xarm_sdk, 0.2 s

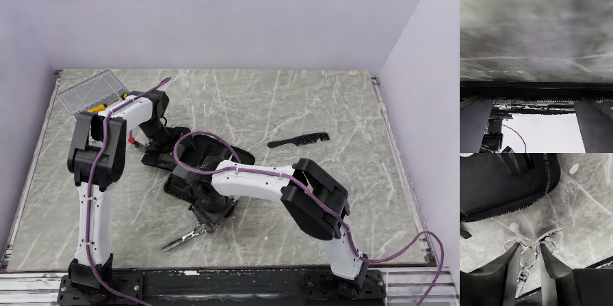R 168 46 25, 5 -7 -100, -72 -69 1, 20. L 370 115 14, -15 -34 -93, 93 -37 -1, 88. Camera -167 25 960, 51 -4 -86, -2 -100 4
right.set_servo_cartesian([167.5, 45.9, 24.9, 179.4, -5.1, -46.3])
right.set_gripper_position(192)
left.set_servo_cartesian([369.6, 114.9, 13.9, -179.2, 21.9, 68.4])
left.set_gripper_position(844)

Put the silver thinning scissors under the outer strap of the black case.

right.set_servo_cartesian([221.9, 27.2, 66.7, 183.4, -7.7, -42.5])
right.set_gripper_position(0)
left.set_servo_cartesian([360.0, 126.6, -11.8, -174.8, 19.3, 69.8])
left.set_gripper_position(850)
